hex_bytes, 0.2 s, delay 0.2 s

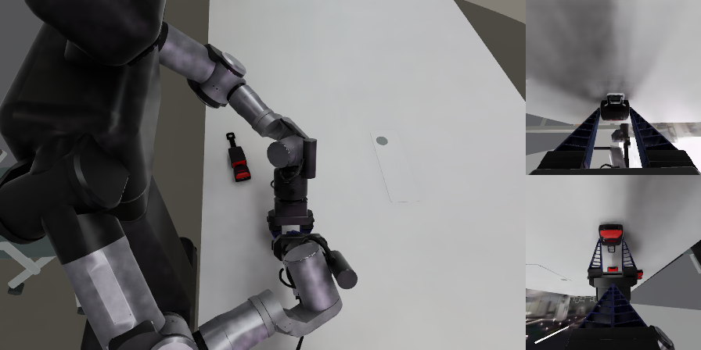R 80 828 413, -3 77 64, -100 0 -4, 0. L 82 937 426, 3 84 -54, 100 0 5, 53. Camera 960, 0 81 58, 100 0 0

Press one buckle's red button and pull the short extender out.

8278047DF800800800FFF7F07FC81A8027F7800E0E
